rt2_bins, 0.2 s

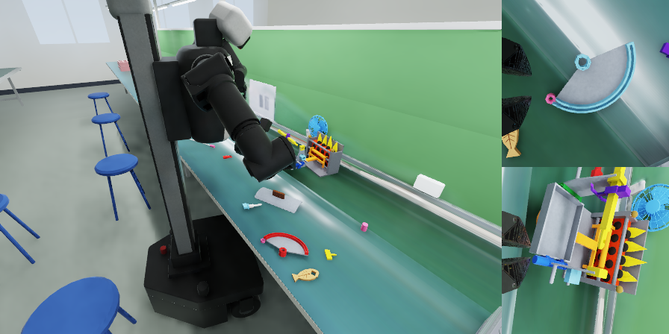R 323 -68 120, 80 25 -54, 36 -93 10, 10. L 237 542 86, -5 13 -99, 42 90 9, 22. Camera -78 -940 647, 23 83 -51, 96 -27 0

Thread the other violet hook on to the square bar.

0 128 128 128 128 128 128 225 95 151 125 153 160 127 194
